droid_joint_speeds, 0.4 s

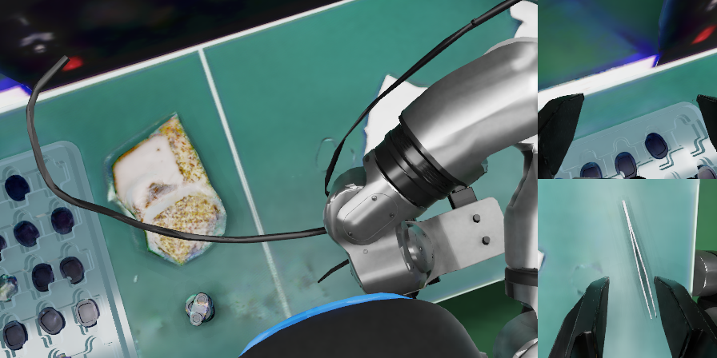R joints -111 -37 107 -37 -25 -71 65, 120 -139 50, 3 -41 -91, -100 -2 -3, 32. L joints -39 60 13 4 -19 66 -46, 359 279 108, 73 -30 -61, -36 -93 3, 82. Camera 114 28 661, 20 -7 -98, -32 -95 0

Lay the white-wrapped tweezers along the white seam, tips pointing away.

[-0.01, 0.02, 0.01, 0.01, 0.01, 0.00, 0.00, 0.60, 0.00, 0.00, 0.00, 0.00, 0.00, 0.00, 0.00, 0.00]
